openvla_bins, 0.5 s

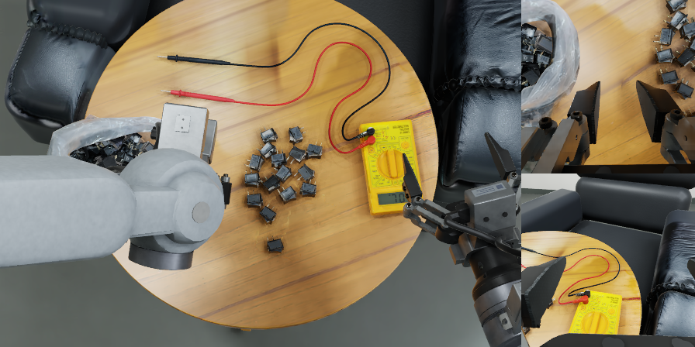R 212 -34 985, -24 -84 49, 97 -24 7, 98. L -76 10 1052, 3 -5 100, 99 14 -2, 33. Camera 1112, 0 -24 -97

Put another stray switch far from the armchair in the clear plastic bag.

128 128 128 128 128 128 255 167 158 133 128 116 80 87
